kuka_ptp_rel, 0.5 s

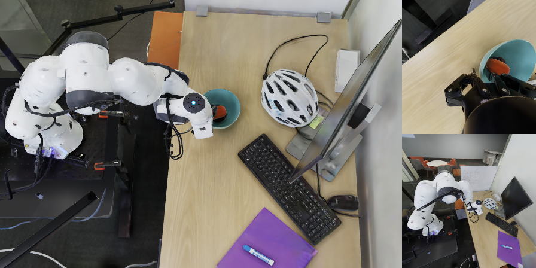R joints -13 32 15 -132 7 170 31, 551 52 44, 13 17 -98, 61 77 21, 36. Camera 518 -564 1619, 0 34 -94, 100 -1 0

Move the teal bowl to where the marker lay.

PTP_REL {A1 0.06, A2 0.00, A3 -0.03, A4 0.05, A5 0.00, A6 -0.03, A7 0.03}
GRIP(36.4)
